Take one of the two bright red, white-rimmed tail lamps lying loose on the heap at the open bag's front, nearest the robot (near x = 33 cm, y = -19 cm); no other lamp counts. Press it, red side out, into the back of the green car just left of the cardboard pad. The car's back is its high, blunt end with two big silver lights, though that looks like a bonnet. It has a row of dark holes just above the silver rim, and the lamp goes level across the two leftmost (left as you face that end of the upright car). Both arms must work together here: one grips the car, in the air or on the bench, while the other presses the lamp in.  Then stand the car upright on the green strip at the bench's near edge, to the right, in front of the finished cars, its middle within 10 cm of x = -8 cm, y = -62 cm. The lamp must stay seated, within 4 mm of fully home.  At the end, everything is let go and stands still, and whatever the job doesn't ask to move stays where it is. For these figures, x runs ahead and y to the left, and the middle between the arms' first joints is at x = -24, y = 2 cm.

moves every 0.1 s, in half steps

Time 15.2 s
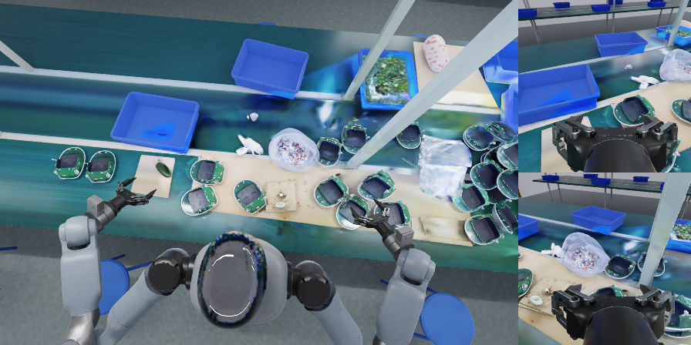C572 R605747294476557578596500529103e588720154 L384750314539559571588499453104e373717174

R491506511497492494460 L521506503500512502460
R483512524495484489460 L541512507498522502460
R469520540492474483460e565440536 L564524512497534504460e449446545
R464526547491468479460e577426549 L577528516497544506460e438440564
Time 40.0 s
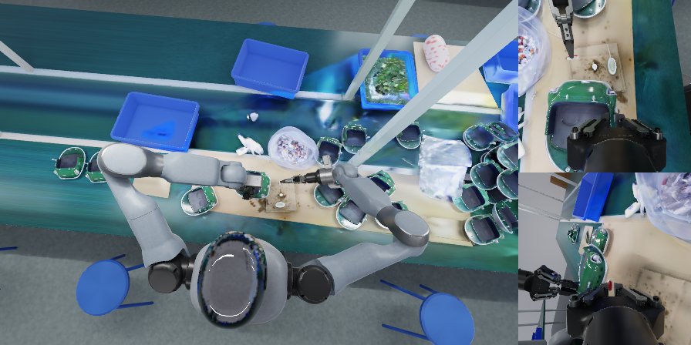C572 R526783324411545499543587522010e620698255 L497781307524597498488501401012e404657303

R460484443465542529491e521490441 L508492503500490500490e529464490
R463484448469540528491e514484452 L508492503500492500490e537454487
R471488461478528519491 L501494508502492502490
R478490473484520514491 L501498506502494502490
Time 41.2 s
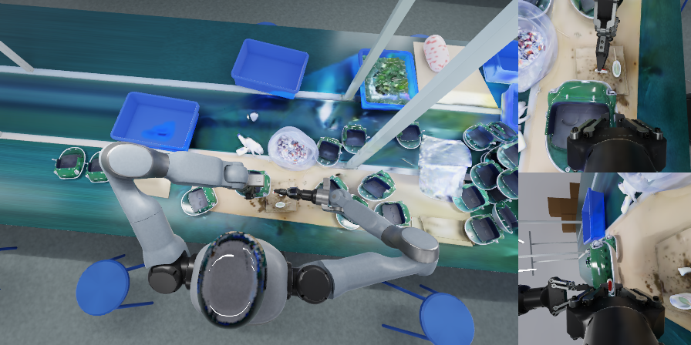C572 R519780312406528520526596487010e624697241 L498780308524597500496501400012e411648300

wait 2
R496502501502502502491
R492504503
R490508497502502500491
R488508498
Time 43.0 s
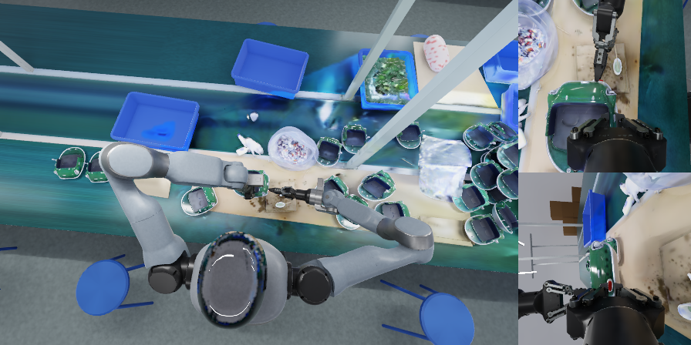C572 R512782315407527523525596489010e622695250 L497780308523597500496501400012e411648300

R494498497 L508498497
R494498497 L508498497
R494496497 L508496499
R494496497 L508496499
R494498497 L508498497
R494498497 L508498497
R499492496500500502525 L508498497
R507488493500500502525 L508498499
R517486490500498502520 L506498497
R527496489500498498506
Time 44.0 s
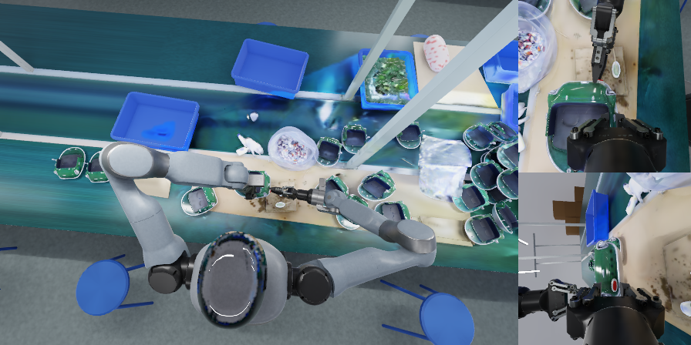C572 R514779314406526523524596489033e623694247 L499780307524597500496501400012e411648300

R533496492507490491500 L496500502
R533490492514480484500 L497500504
R523480507523470477500e494462513 L496500502
R510474519529464472500e484450536
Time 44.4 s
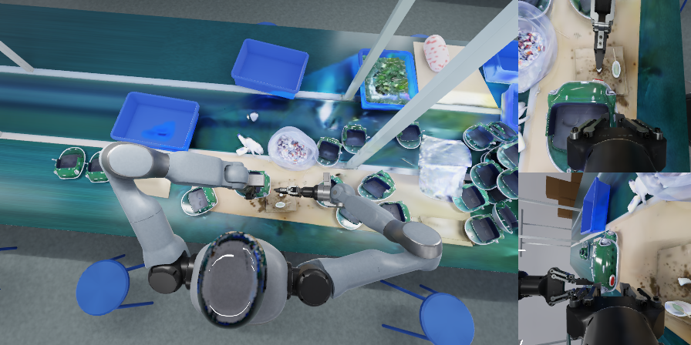C572 R520777313407536511537593506033e622689247 L499780307524597500496501400012e411648300

R497470527532458468500
R494472529532456468500
R488468534534456467500
R486468536534458467500e448416569
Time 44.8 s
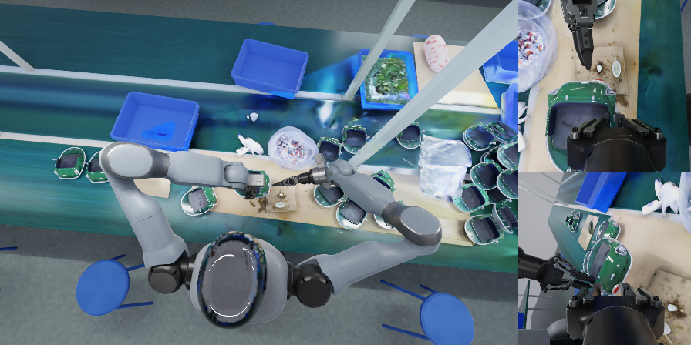C572 R518772318416554496549580536033e618680256 L498780307524597500496501400012e411648300

R486470534534456467500e436404571
R490474532534456463500
R486478532532458466500
R478480531532456466500e416416551
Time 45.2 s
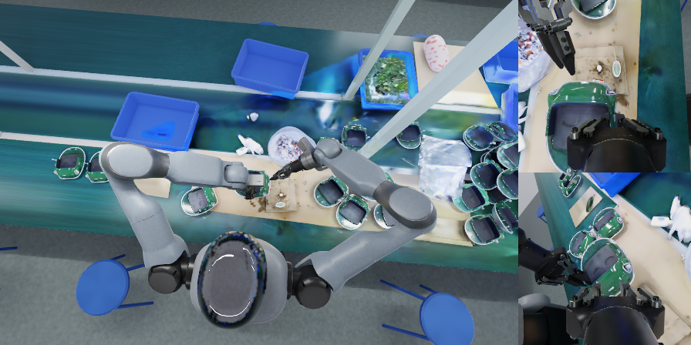C572 R515767324434574488549555568033e606663268 L498780307524597500496501400012e411648300

R469490528532456466500e402410551
R467496526534456465500
R465502525534456465500
R459502523532456468500e389432530
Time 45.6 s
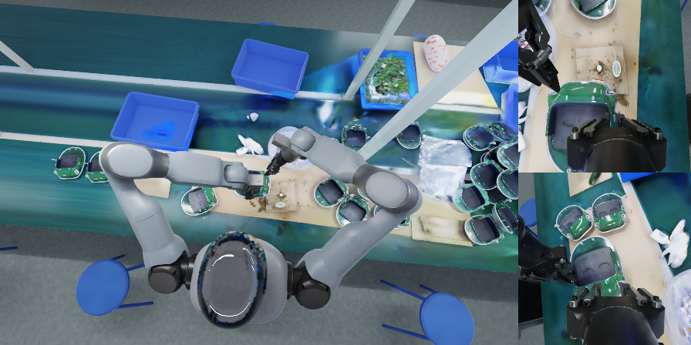C572 R507765331460591491530522593033e585647278 L498780307524597500496501400012e411648300

R452514522532456468500e377438532
R459528523534456463500
R465554513521470477500
R470572504509484489500
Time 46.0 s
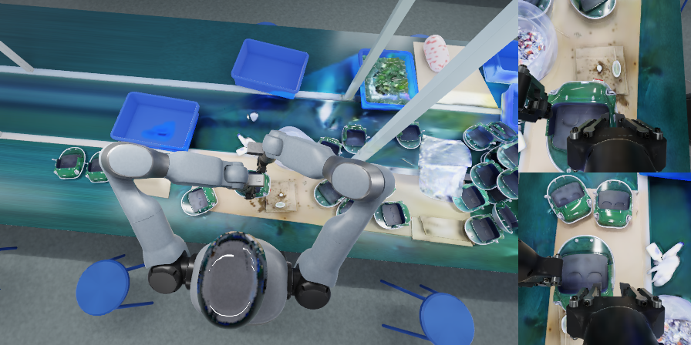C572 R499772335479598502508500600033e565641284 L498780307524597500496501400012e411648300

R490570497501496494500
R492550499
R498524500
R500510498
